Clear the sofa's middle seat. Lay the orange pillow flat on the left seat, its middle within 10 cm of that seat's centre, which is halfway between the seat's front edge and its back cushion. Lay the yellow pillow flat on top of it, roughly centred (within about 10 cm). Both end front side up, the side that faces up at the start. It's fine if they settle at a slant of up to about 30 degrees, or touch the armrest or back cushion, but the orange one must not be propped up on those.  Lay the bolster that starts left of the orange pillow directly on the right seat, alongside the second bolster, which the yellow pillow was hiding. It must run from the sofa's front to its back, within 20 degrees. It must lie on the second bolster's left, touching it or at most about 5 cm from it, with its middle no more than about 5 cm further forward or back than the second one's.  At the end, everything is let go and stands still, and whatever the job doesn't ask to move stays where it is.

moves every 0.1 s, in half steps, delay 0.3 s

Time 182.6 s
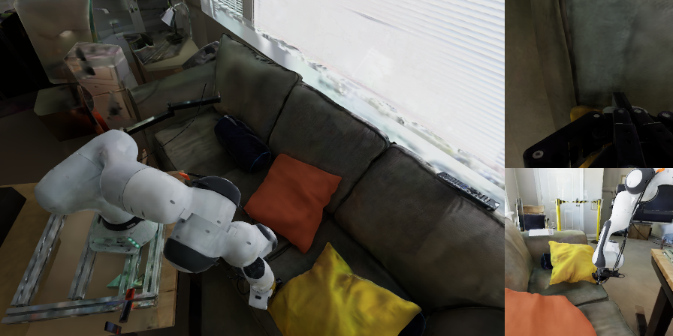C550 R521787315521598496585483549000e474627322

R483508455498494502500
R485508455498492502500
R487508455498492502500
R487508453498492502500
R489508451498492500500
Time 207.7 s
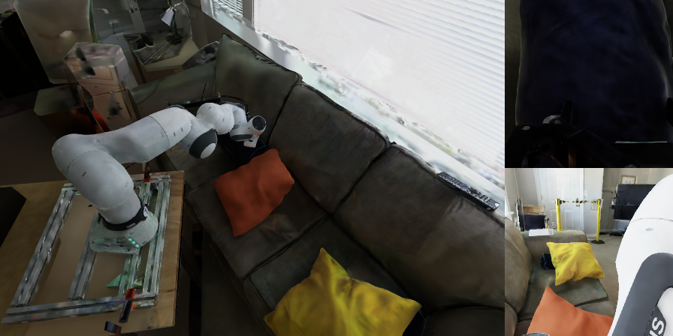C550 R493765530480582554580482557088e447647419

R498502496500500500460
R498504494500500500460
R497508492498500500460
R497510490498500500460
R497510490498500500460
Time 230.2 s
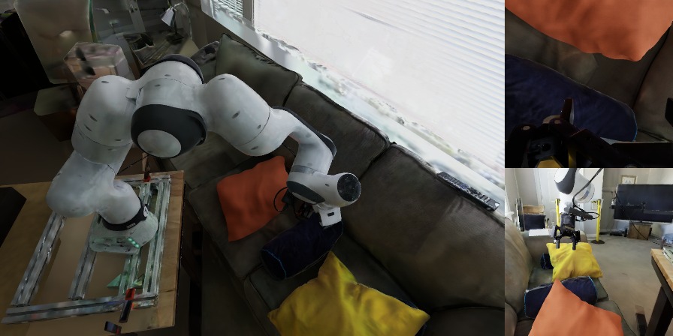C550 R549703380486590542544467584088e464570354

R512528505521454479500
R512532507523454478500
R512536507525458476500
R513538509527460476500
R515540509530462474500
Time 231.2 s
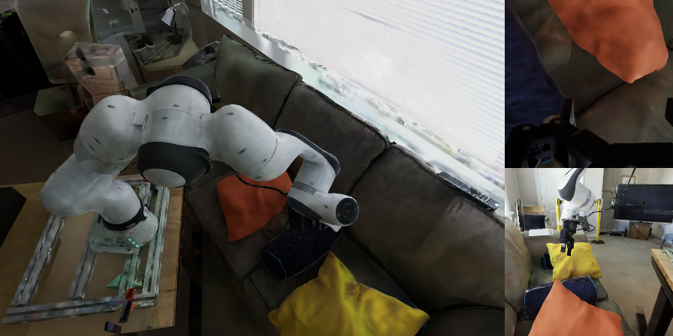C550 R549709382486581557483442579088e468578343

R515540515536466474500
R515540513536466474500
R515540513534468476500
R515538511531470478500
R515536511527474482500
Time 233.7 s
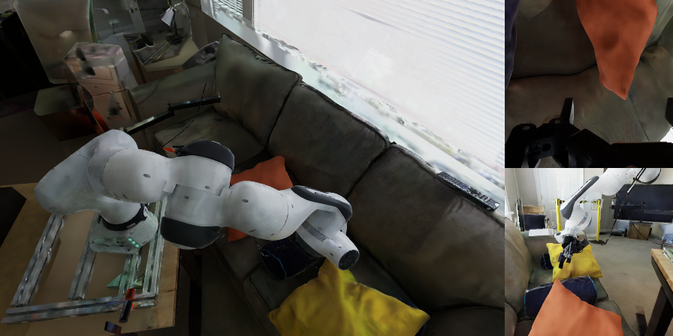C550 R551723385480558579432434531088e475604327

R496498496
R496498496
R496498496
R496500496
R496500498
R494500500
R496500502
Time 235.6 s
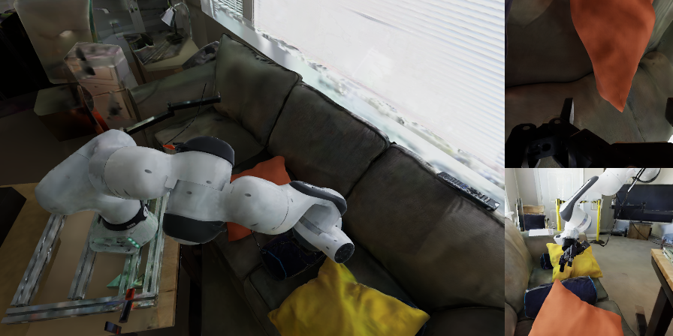C550 R546726391477560577432434531088e476603330

R505522542506508498500
R506520538506508498500
R510516531508508497500
R510516531508506497500
R512516531508506495500
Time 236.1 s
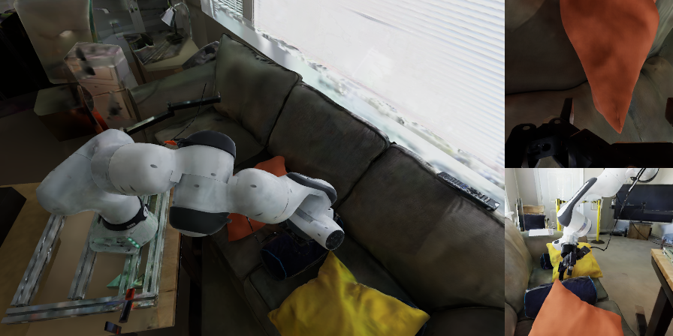C550 R542730399476561576432434532088e477603334

R514516531508506495500
R514516533508506495500
R512516533508506495500
R514516531508506495500
R516512527508506495500
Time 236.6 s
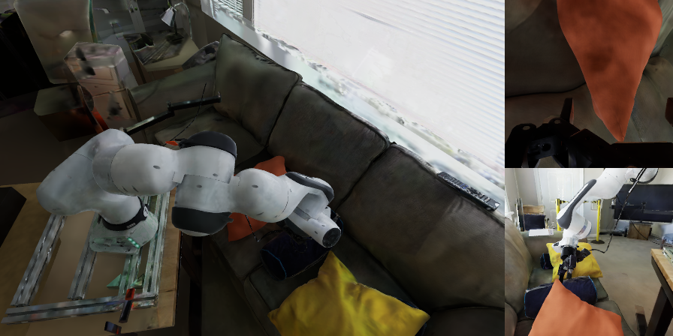C550 R541732402476561576432434532088e477605335

R515510521508506495500
R517506519508506495500
R519506517508508495500
R519504517508508495500
R517504517508506495500
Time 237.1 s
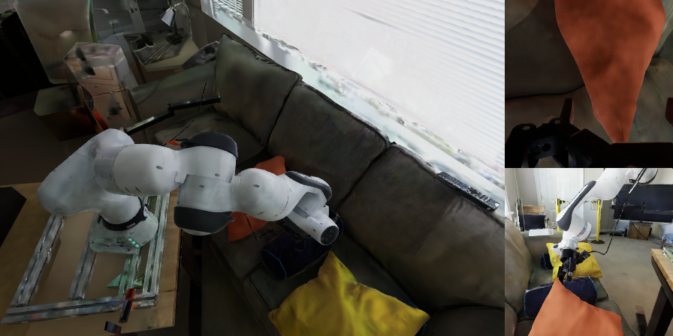C550 R540734404476561576432434532088e478606335

R515504513506504496500
R513504509506504498500
R510502503
R508500497
R506498496
R502498496
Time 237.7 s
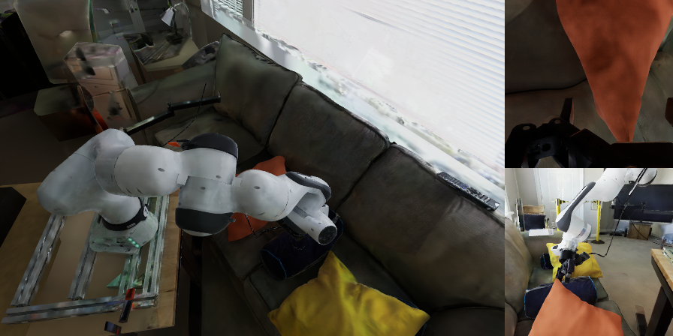C550 R542735406479559578432434532088e478607335

hold
R496498502
R496498502
R496498502
R494500500
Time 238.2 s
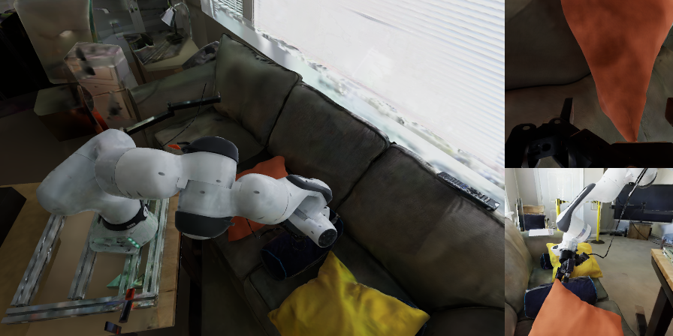C550 R543735405481558579432434532088e478608334

R494500500
R494500500
R496500500
R496500500
R496500500
R496500498
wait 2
R498500498498498500460
R498500498498498500460
R498500498498498500460
R498500496498498500460
R498500496498500500460
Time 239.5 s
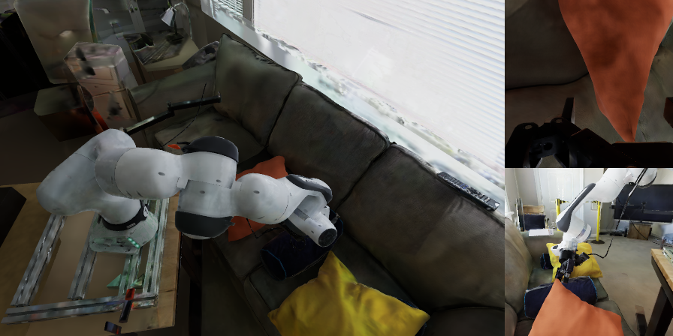C550 R543734406480558579432434532076e478608334

R500500496498500500460
R500500496498500500460
R500498498498500500460
R500498500498500500467
R500498500498500500468
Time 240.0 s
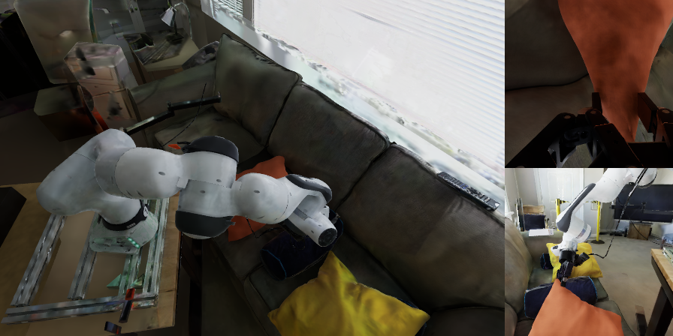C550 R543735406480558579432434532033e478608335

R500498500500500500468
R500498500500500500469
hold
hold
hold
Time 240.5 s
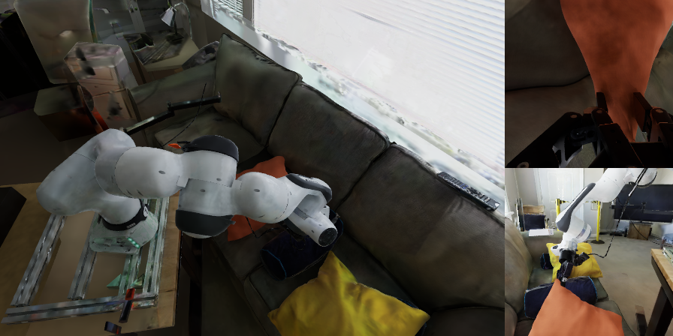C550 R543735406480559578432434532031e478608334

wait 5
R486518499505504508490
R474536498511508515490
R458550505515510521490
R445560514518512523490
R442556532517514519490
R439546546515514515471
R442528558513514509473
R446516564510512503474
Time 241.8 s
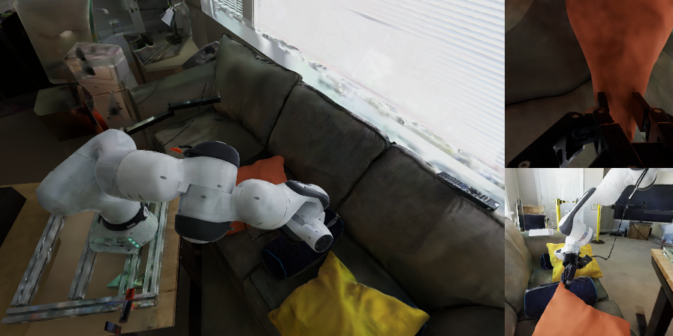C550 R536740405477554581439427531027e478611333

R448506566508512499475
R446502564506512498476
R446500560506512498490
R444498556506510496490
R443496552504510496490
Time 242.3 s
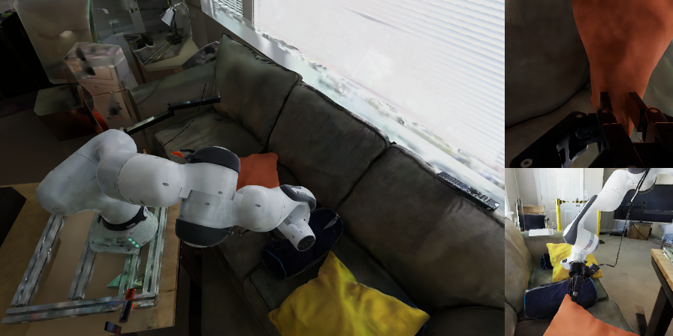C550 R524745414477550584444423531023e478613332

R443494550504510496490
R460492537504508496490
R464492532504508496490
R470492530504508496490
R472492532504508496490
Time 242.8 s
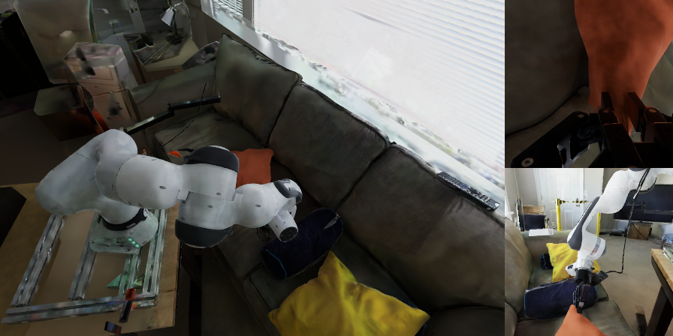C550 R513745423480550584445423532021e477612331

R480492525504508498490
R484492525504508498490
R487494523504508498490
R489494523504508498490
R491494523504506498490
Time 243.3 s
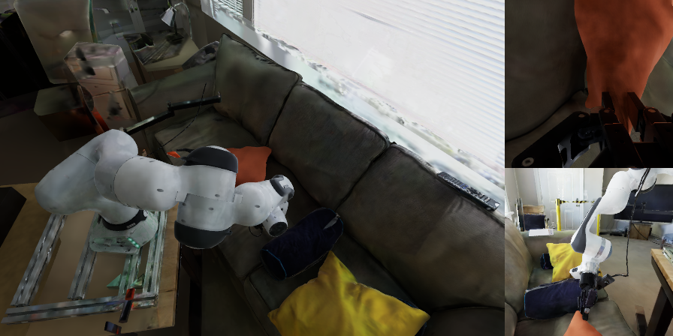C550 R507745427481550585445423533020e477612330

R491494523506506498490
R493494522506508496490
R494494524506508496490
R497494520506508498490
R501496518506506498490
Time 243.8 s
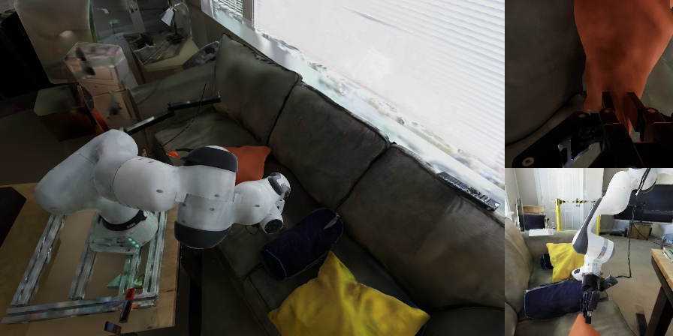C550 R503745429481550584446423534020e477612330

R507496516506506498490
R511496515506508498490
R511496515506508498490
R511496513506508498490
R511498511506506498490
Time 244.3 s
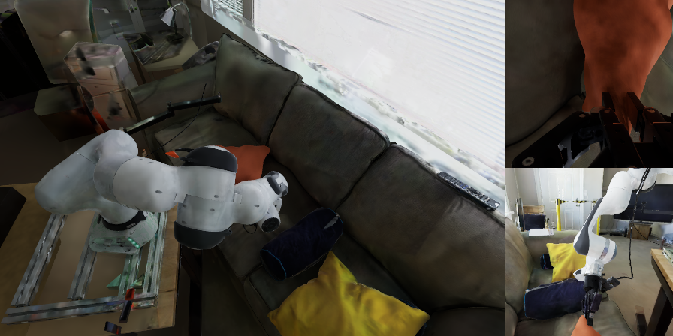C550 R502745430482551584446423534020e477612330

R509500509504504498490
R506502506
R506502504
R506502502
R506502502
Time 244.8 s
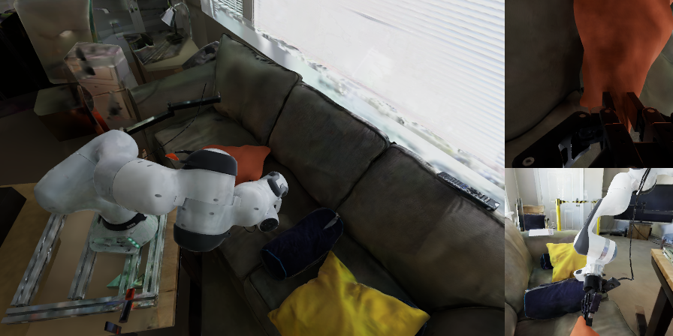C550 R502744431484549586446423534019e477613329

R506502502
R504502500
hold
hold
hold
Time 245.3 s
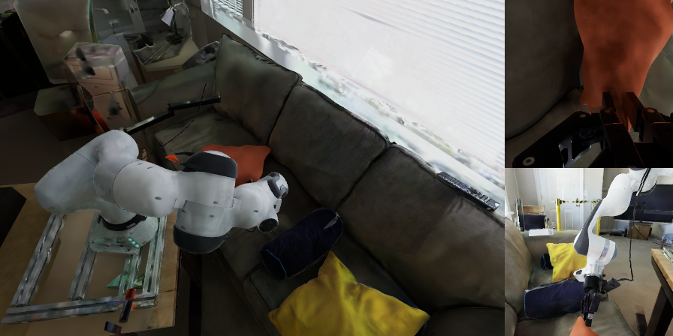C550 R503744432485548586446423534019e477614329

R502502526500492500490
R502502554500486500490
R497502580500478500490
R492502599498474502490
R483504603498472504490
R476504600498472506490
R468506592498474506490
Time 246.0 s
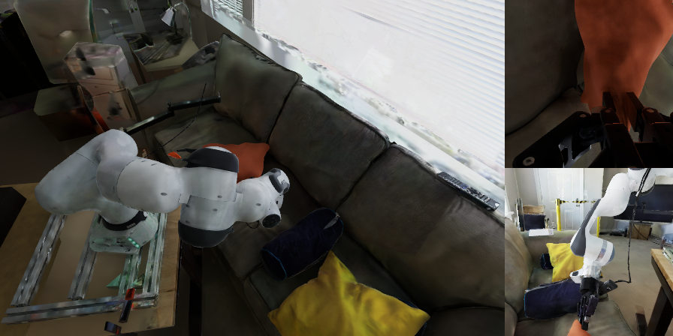C550 R505744439482548586442424530019e478614334

R462504593500474506490
R464502589502480506490
R457500605502480506490
R450500618502480506490
R446502626502480504490
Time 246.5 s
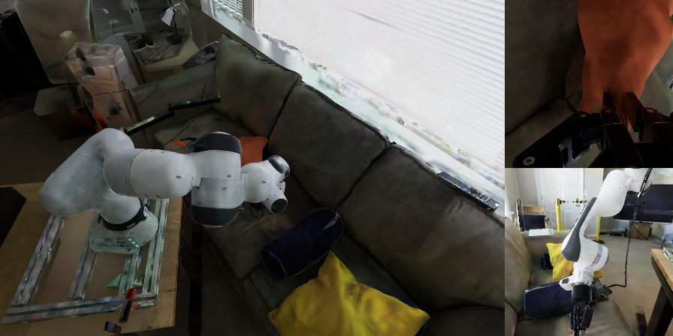C550 R503745448472550582439425525018e481615345

R452504621502482504490
R458506617500486502490
R467506614500490502490
R473506612500492502490
R481506611
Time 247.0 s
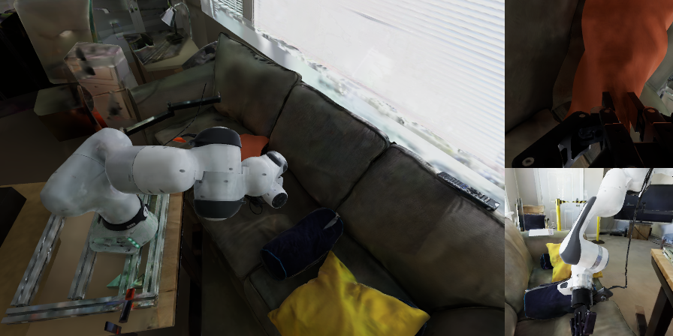C550 R497744453466549580439424520020e481615349

R487506609
R493506609
R499506608
R505506606500500498490
R511506604
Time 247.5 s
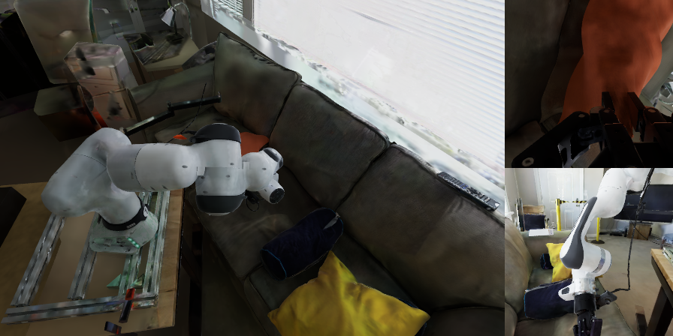C550 R491744456462548579439423518021e482615352

R513506601
R516506599
R516506597
R518506597
R518506597
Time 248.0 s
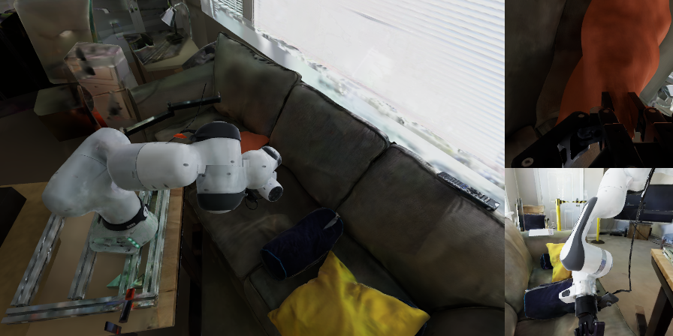C550 R490744458460548578439423517021e482615353

R518506595
R518506595
R500500500500500500490
hold
R500498500
hold
R498498502
R498498502
R485498489
R472498476
R459496463
R449494455
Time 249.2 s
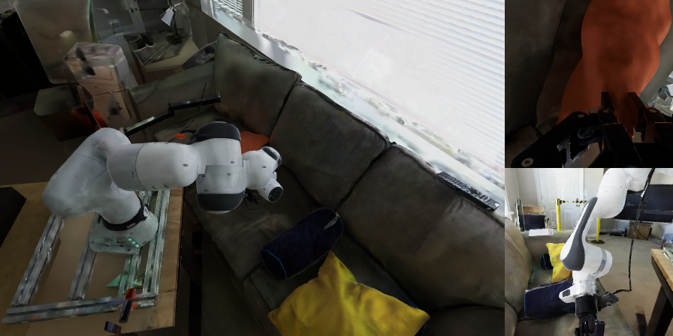C550 R490745457461548578439423517022e482615352

R445490452
R447486455
R451482461
R462480472
R464478476
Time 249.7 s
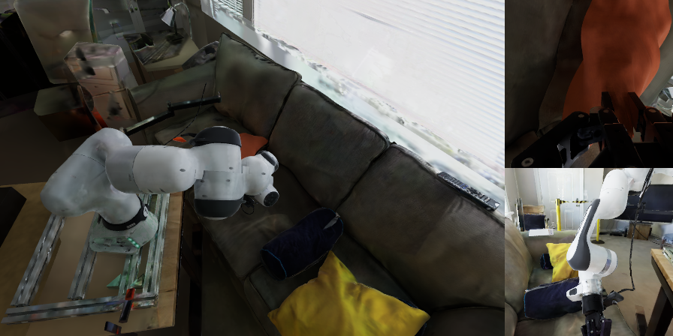C550 R485746451462549578439423518021e481615348

R468476478
R468476478
R466476476
R466474476
R466474474
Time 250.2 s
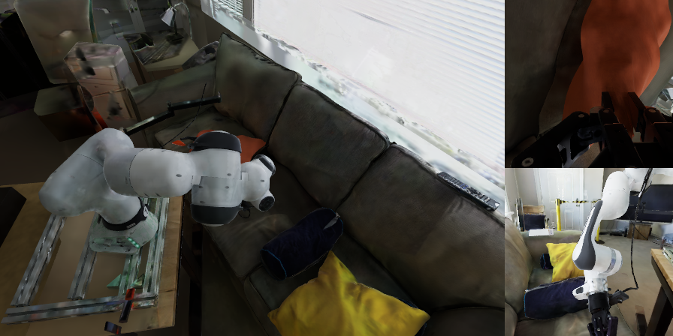C550 R482747448462549578439423518021e481614344

R473474480
R477474483
R479474487
R481474489
R481474489
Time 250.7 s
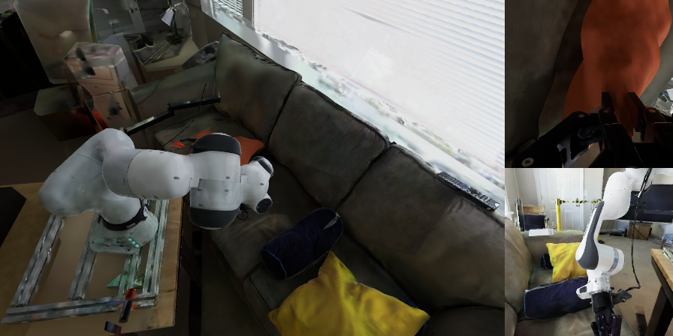C550 R479747446462549578439423518021e480614342

R483476491
R489480493
R494484498
R498492500
R500496504
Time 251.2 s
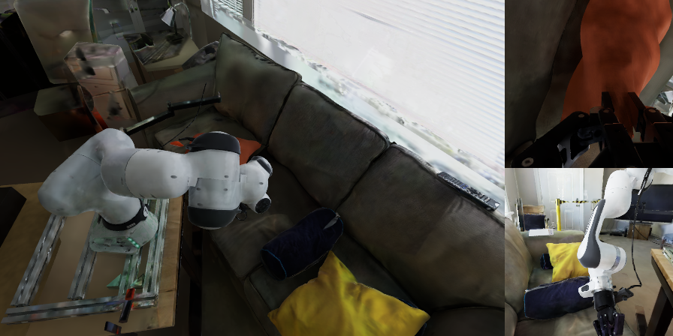C550 R477745444461549578439423518021e480612341

R500500504
R502502504
R502502504
R504504502
R504504502
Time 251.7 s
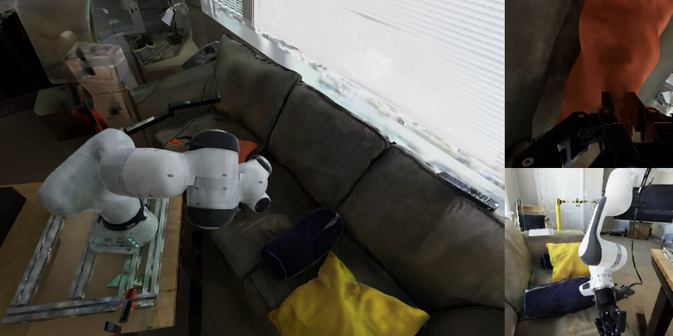C550 R476743444460549578439423517021e480610341

R504504502
R504506502
R502506502
R502506500
R500506500
R500506500
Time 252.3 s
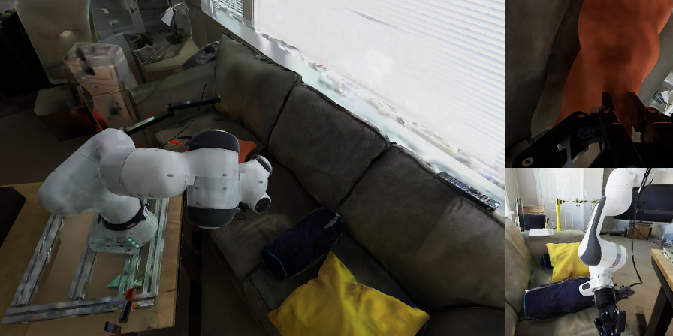C550 R477743444460548578439423517021e480611341

R486506525502494498490
R473504548504488494490
R461504573505482492490
R454502587505478492490
R450504593503478490490
R452506591501480488490
R456508587501482488490
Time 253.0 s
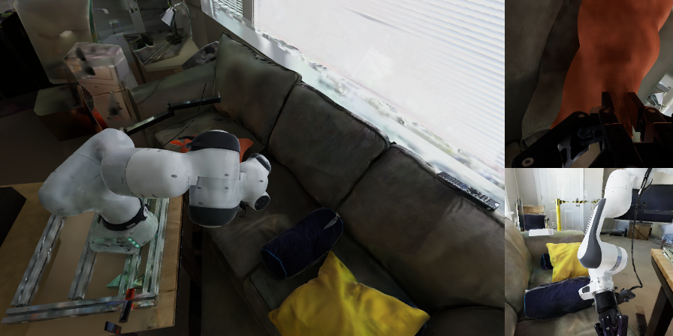C550 R473743451457546578437423511021e481613345

R457510585501484488490
R459512583499486488490
R459512581499488488490
R459514583497490488490
R457514583497492488490
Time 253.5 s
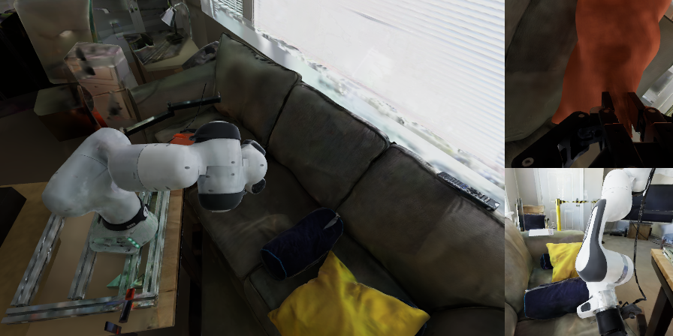C550 R464741467451545575434425501021e482616356

R459514581497492488490
R463514577497494488490
R476514556495496490490
R481514547495498490490
R487516539495498492490
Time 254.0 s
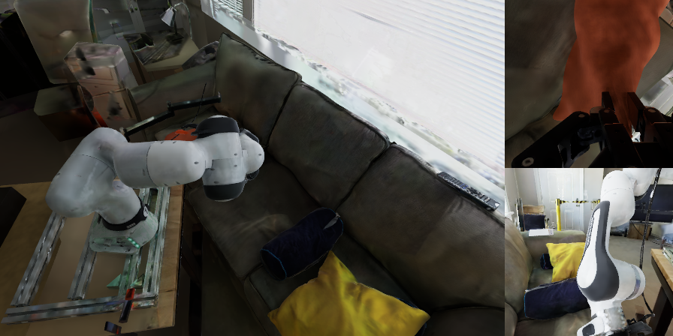C550 R456741482448545573431428495020e482620365

R488516537495500492490
R494518528493500492490
R492518527493500492490e494506534
R494518524493500492490
R494518524493500492490
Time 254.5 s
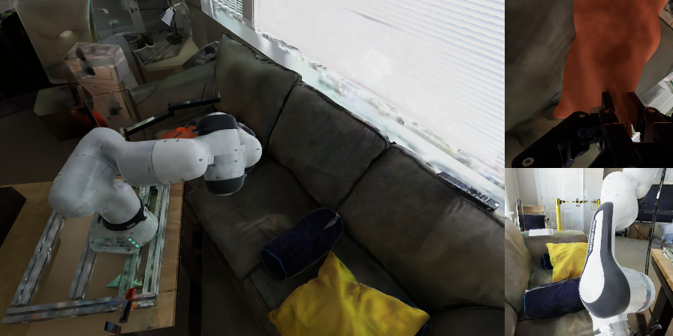C550 R452741489447545572430429493020e481622370

R492516527493500492490
R492516527493500492490
R492518527493500492490
R495518520493502492490
R497518514493502492490
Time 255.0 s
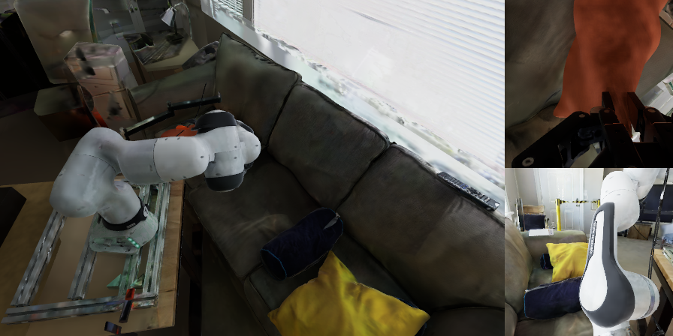C550 R450741492447545571429430492020e480623373

R501518510492504495490
R503516508492504495490
R502516506494502494490
R502516506494502494490
R502516506494502494490
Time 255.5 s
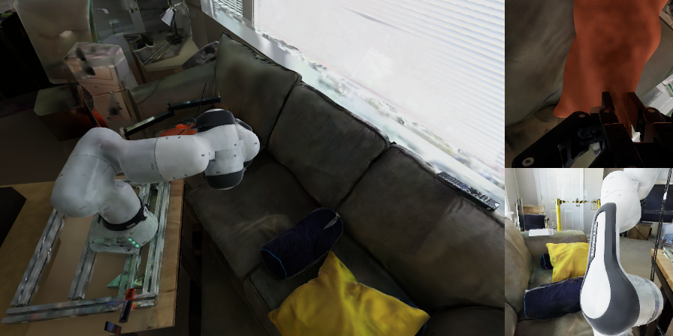C550 R449741494447545571429430492020e480623375

R502514504494502494490
R502512502494502496490
R502510500
R502508498
R502504496
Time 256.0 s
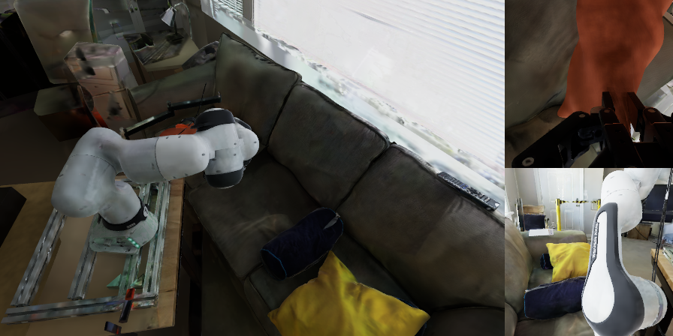C550 R449742495448548571427432494020e480623376

R502504494
R502504494
R502502496
R502502496
hold
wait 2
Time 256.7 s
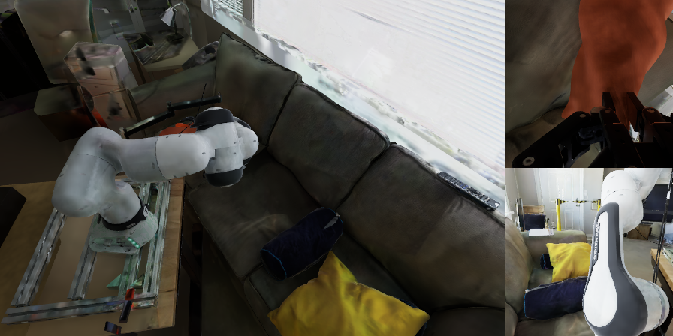C550 R450743495449550570427432495019e479624377

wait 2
R505494510500504498490
R507492518500508496490
R512488525500510494490
R508488524500510496490
R506486524502508496490
R506488524502508496490
R508486526502510494490
R508486526502510494490
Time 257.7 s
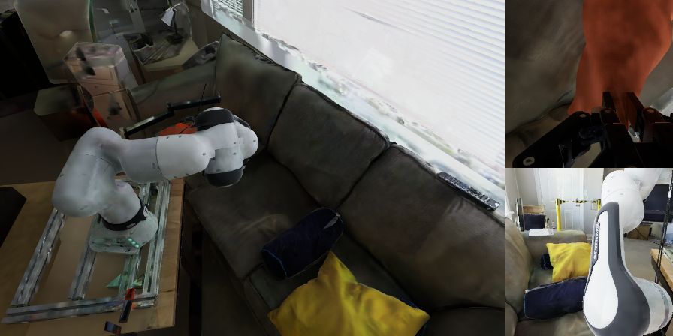C550 R451743497453552571426433499019e479624377

R508486528502510494490
R505486520504508494490
R505488516504506496490
R505490510504504496490e500500502
R505490508e500498500
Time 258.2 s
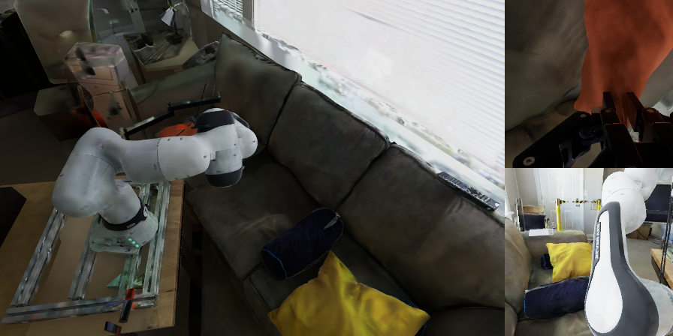C550 R452742500457554573424435504018e479625378

R505490508
R507488510
R507488510
R507490508
R504494504
